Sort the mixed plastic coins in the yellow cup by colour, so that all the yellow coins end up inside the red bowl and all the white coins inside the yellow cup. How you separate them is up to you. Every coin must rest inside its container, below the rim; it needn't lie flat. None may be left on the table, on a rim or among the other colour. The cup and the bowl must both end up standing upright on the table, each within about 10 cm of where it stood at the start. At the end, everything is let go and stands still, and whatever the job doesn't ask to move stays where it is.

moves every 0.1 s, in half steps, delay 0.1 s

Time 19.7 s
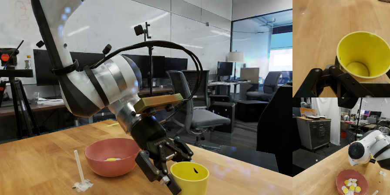C508 R525560341558558443430499429072e442427323

R496524499502498498516
R496524499502498498516
R496522499500498498516
R496518499500500500511
R496510501
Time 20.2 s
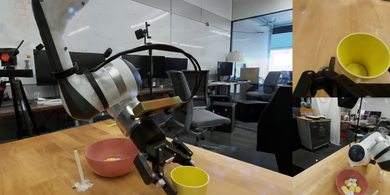C508 R524563341559557443430500428088e442428324

hold
hold
hold
hold
hold
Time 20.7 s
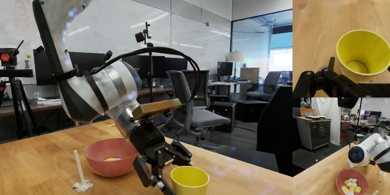C508 R524563341559557443430500428088e442428324

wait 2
R488488510
R475476522
R452454542
R433434558
R419428564510508511495
R415432561520512521495
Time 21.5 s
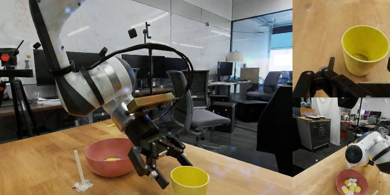C508 R517558352558560445430503429085e438424323

R411436559534518535488
R411438559546524543492
R406446568555526552485
R405448575561526553492
R396468584561526549484
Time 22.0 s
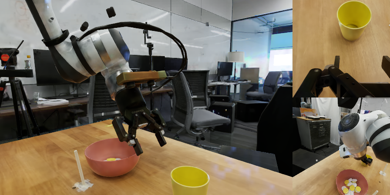C508 R503549366534584457419503441067e434417318

R388484592560528543491
R382514597557530535483
R379534599554530532491
R393542587547528525486
R407542576540526522494
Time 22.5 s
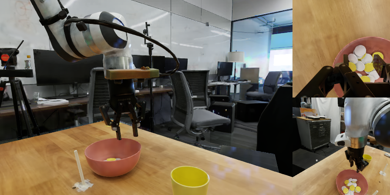C508 R482551387508599489409502459046e433413313

R430534556529522515492
R448526543522518513500
R468516526516512510500
R480508515511508506500
R487502506507506505500
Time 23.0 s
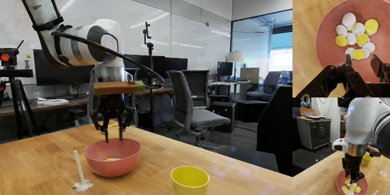C508 R475555394502600498406502467040e434414313

R490500504505504505500
R488498504505504505500
R488498504505502503500
R490500504
R494500501
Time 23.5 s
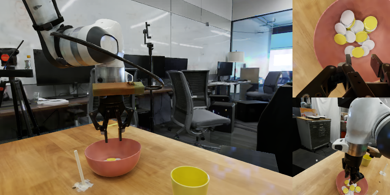C508 R474555394501600500405501468040e434414313

R496500499
hold
hold
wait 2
R498502500506506501500
R496508503515514504500
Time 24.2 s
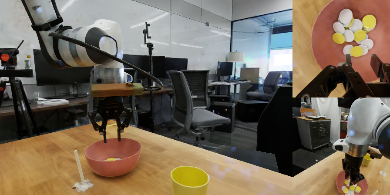C508 R474555395500600503405501470040e435414312

R496516503525524504500
R494520499529530505500
R493524497531534505500
R490526500533536505500
R488526504534536507500
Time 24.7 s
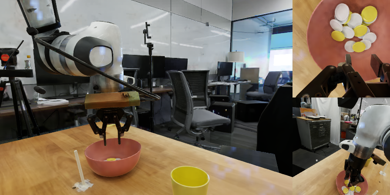C508 R474558396500597523401503489040e438415309

R487528506534536507500
R489538508523526506500
R491546510513516506500
R492546515505508505500
R493542519503506504500
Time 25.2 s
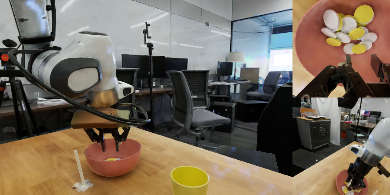C508 R472564395501594534400501501040e442417308

R499536520
R503530520
R503528520
R506528521
R506528521
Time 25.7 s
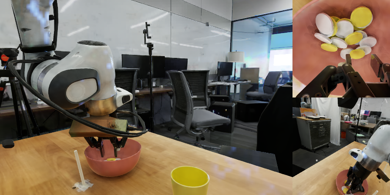C508 R471568396501594535400500502040e445421311

R506530521
R505526519
R505520517
R505516515
R506512513
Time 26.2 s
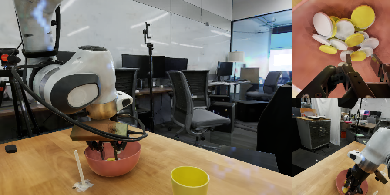C508 R471570397501594535400500502040e446422312

R506512513
R504512512
R502512512
R501508508
R501506504
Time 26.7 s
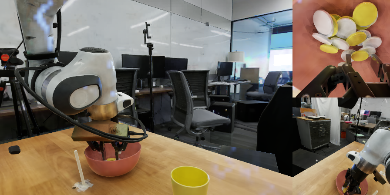C508 R472571399501594535400500503040e446423313

hold
hold
hold
hold
hold
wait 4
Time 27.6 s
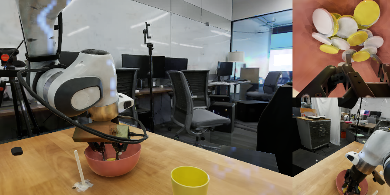C508 R472572399501594535400500503040e446424314

hold
hold
hold
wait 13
R500498500500500500460
R500498502500500500460
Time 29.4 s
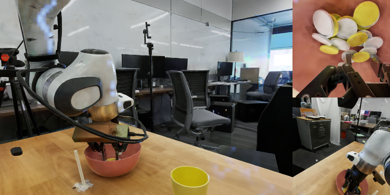C508 R472572398501594535400500503038e446424314

R500498502500500500462
R500500500500500500472
R501480494500500500472
R502460488500500500472
R514448486488500500490
R525444482474498500490
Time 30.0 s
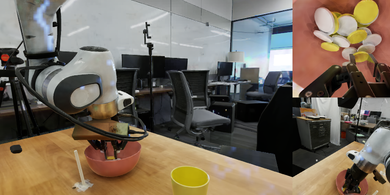C508 R473568398502594535400501503028e444422313

R539448489458498501490
R553454501449500500490
R551470514451500500490
R546488519457500499490
R535520516471500499490
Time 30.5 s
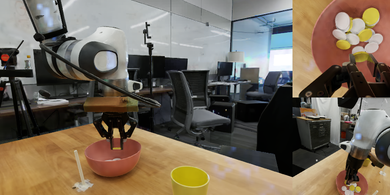C508 R479559395500600508400500503028e436417315

R529546513484500499490
R520550513490500502490
R516546510494500501490
R512530512496500501514
R509520515496498501512
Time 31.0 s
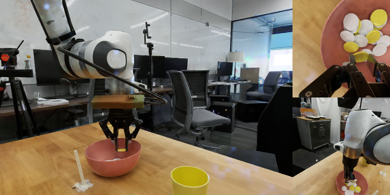C508 R482563395500600502400500503031e437419319

R507514515498498500512
R507514515498498500506
R504514512
R503512508
R503508504
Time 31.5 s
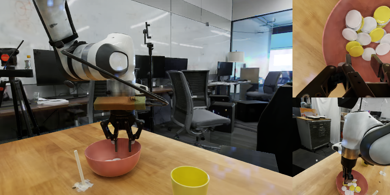C508 R483565397501600501400501503040e437421320

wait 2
R500496498
R498496498
R493474497
R489450496
R477452494512486502500
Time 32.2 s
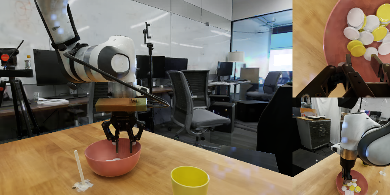C508 R483564397501600501400501502040e438421319

R462460492525474504500
R442480481538464508500
R433498473548458508500
R438506468546460507500
R444506469541464503500
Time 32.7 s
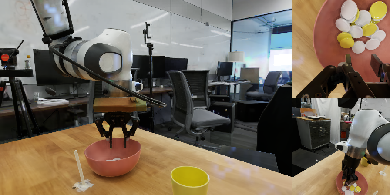C508 R474563396493598520402497479040e440418312

R458500477533474501500
R465496487528480499500
R477496498520490499500
R486494502514496500500
R493494505510498498500
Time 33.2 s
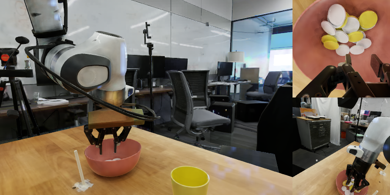C508 R470563393488595529405498468040e445418304

R495492507510500498500
R497492505510502496500
R499492504508502497500
R498494500506502499500
R498496498
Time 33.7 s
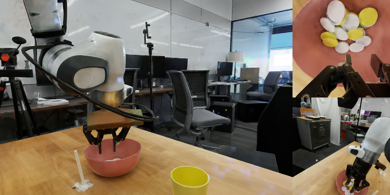C508 R469563394489594532405500468040e446418303

hold
hold
hold
hold
hold
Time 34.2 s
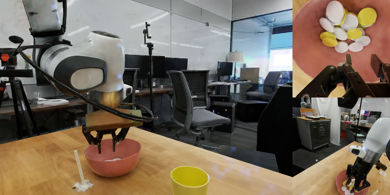C508 R469562394489594533405500468040e446418303

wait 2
R501514504500494498500
R499528508500488498500
R499528508500488500500
R502536512500488500500
R506538513500488498500
R511538514500486498500
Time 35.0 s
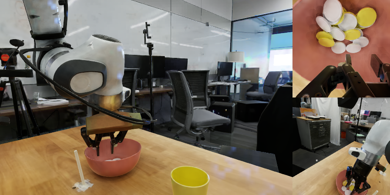C508 R467566394486593533407500463040e448420303

R511534514498488498500
R511532514498492498500
R508530513497494496500
R508530511497494496500
R508530511
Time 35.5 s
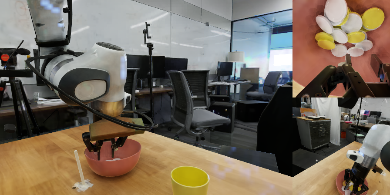C508 R467569395485593533408500460040e450423305

R510526511
R512520508
R512516508
R511514506
R511512504
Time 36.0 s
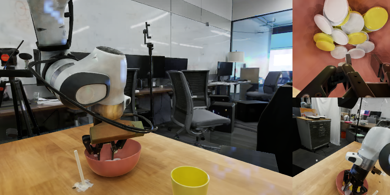C508 R467571396485593532409500459040e451425306

R511512504
R509512505
R505508505
R503504504
hold
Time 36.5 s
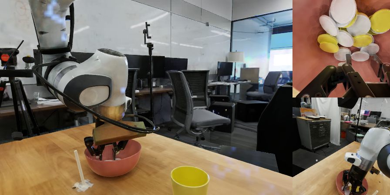C508 R468572397486594532409501458040e451426307

hold
hold
hold
hold
hold
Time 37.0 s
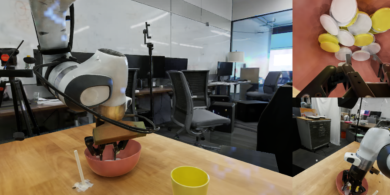C508 R468572397486594532409501458040e451426308

R500502498500500502460
R500502498500500502460
R497502496500500502462
R493504495500500502472
R493504495500500502472
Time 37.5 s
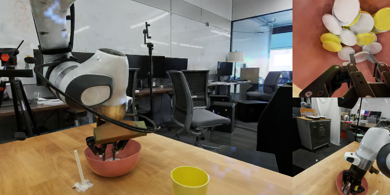C508 R469572397487594532409501459028e451425307

R493504495500500502472
R493504495
R493502495
R493502495
R493502495
R493502495
R493502495
R498478488
R503454483
R511428480483500495490
R517404479467500487490
R520386485454498479490
R523374494449498474490
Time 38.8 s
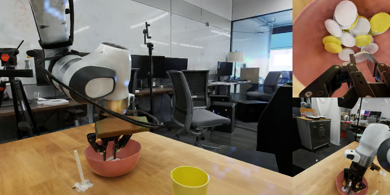C508 R471567394488597522409498459028e446421308

R520382499457500475490
R520400497466500479490
R515434491478502487490
R512460488487502492490
R510476488491502495490
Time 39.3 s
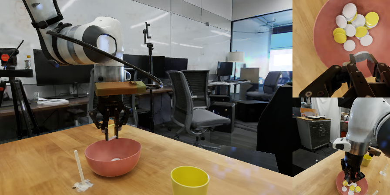C508 R474553395499600503409501458028e433413312

R504482489493500497490
R501480494
R500480498
R498480500
R500482498
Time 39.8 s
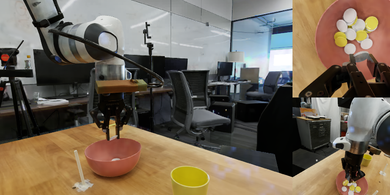C508 R474552395500600501409500458028e432412312

R499486496
R499494496
hold
R497504496
R497506496
